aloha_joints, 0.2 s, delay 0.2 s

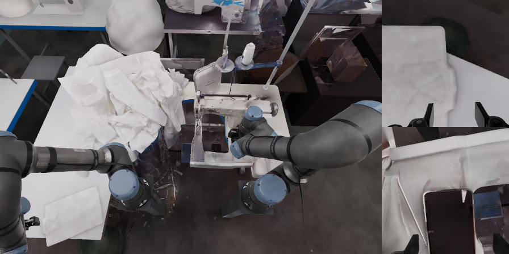R joints -58 -92 -150 -28 90 -140, 324 -259 114, 0 0 -100, 15 99 0, 88. L joints 31 -125 -114 -31 90 -84, -163 839 49, -1 -1 -100, -41 91 0, 52. Camera -162 24 1166, 48 1 -88, 3 -100 0
[0.533, -2.175, -1.995, -0.546, 1.576, -1.466, 0.60, -1.009, -1.605, -2.615, -0.491, 1.568, -2.438, 1.00]

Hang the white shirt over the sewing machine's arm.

[0.533, -2.175, -1.995, -0.547, 1.575, -1.466, 0.60, -1.018, -1.663, -2.622, -0.422, 1.571, -2.471, 1.00]
